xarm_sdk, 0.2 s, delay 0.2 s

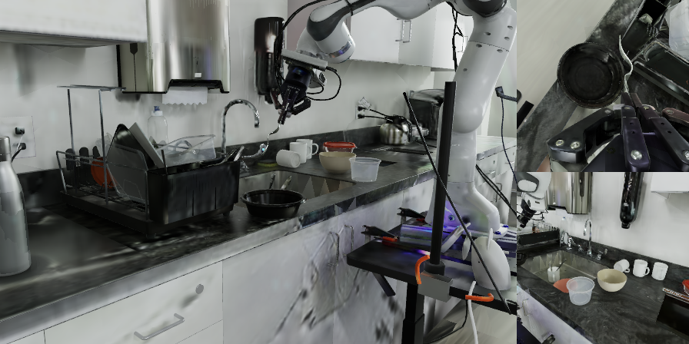R 388 339 253, -5 59 -80, 85 45 28, 2. Camera -403 1349 353, 65 -74 -20, -75 -66 1
arm.set_servo_cartesian([388.4, 338.6, 252.8, 160.9, -31.6, 128.3])
arm.set_gripper_position(21)

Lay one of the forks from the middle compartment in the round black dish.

arm.set_servo_cartesian([379.0, 335.4, 190.4, 169.1, -41.5, 112.6])
arm.set_gripper_position(0)
